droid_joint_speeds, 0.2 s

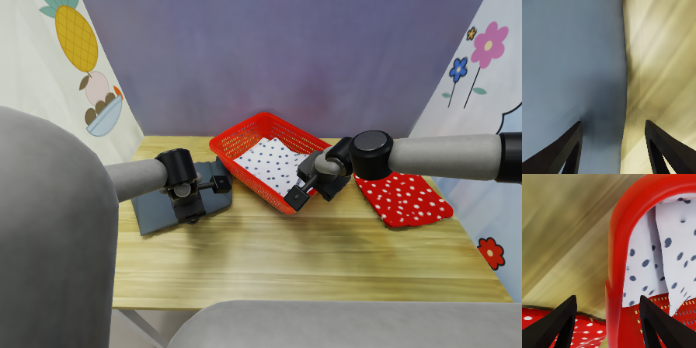R joints -59 42 -80 -110 -38 24 -62, 490 -79 110, 30 -4 -95, 69 70 18, 51. L joints -39 56 -60 -110 6 62 -33, 464 248 39, 17 8 -98, -89 -41 -19, 52. Torso joints 597. Base. Camera 63 58 595, 70 1 -71, 1 -100 0

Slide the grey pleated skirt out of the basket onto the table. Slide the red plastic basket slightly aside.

[0.05, -0.05, 0.00, 0.08, -0.03, -0.03, 0.04, 0.42, 0.03, -0.07, 0.01, 0.09, -0.04, -0.04, 0.00, 0.42, 0.000, 0.000, 0.000, 0.00]
